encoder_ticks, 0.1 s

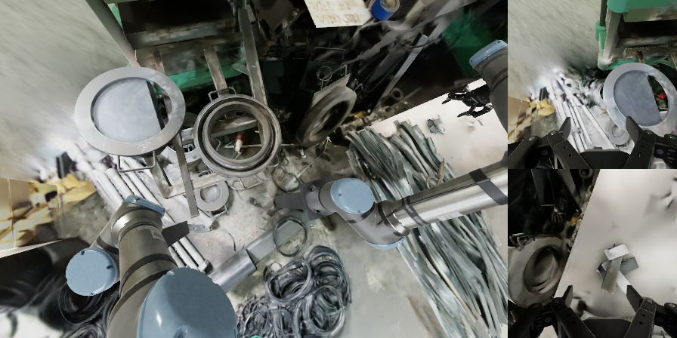R joints -150 -123 -81 -60 88 0, 234 -1077 117, 3 -11 -99, -87 -49 3, 87. L joints -44 -54 -111 -87 71 42, 370 447 405, 44 -1 -90, 0 -100 1, 88. Camera 72 2 759, 16 -16 -97, -26 -96 12
339,653,1127,1362,3055,2047,87,1546,1437,783,1061,2855,2529,88

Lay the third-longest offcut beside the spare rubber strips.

289,508,1354,1216,3070,1806,88,1546,1437,783,1061,2855,2529,88
